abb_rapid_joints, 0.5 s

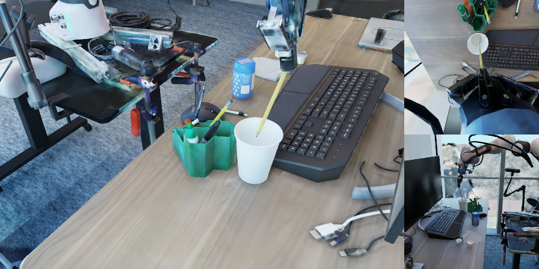R joints -15 44 -6 -71 11 126 -28, 769 -237 251, 23 3 -97, -7 100 2, 7. Camera 914 -705 476, -43 66 -61, 84 54 0
MoveAbsJ [-14.8,43.5,-5.7,-70.6,11.0,126.1,-28.2], vmax, fine, tool0;
g_MoveTo 7.1;

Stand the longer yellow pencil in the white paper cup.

MoveAbsJ [-15.1,49.7,-4.9,-71.8,11.9,135.2,-29.4], vmax, fine, tool0;
g_MoveTo 0.0;
